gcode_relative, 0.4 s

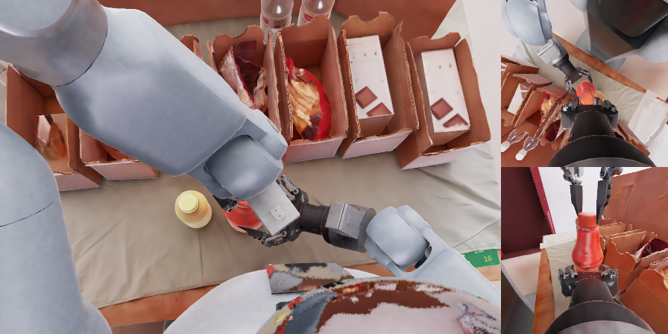R 241 49 141, 27 80 -53, 95 -32 0, 85. L 242 52 283, 1 0 -100, -57 82 -1, 42. Camera 111 47 1170, 19 -1 -98, -4 -100 0

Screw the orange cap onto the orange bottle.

T1 G91 G1 X1.1 Y-1.3 Z-0.8 A-0.5 B0.0 C-0.3 S68.0
T2 G91 G1 X0.7 Y0.4 Z-0.5 A-0.1 B0.0 C-4.8 S27.5
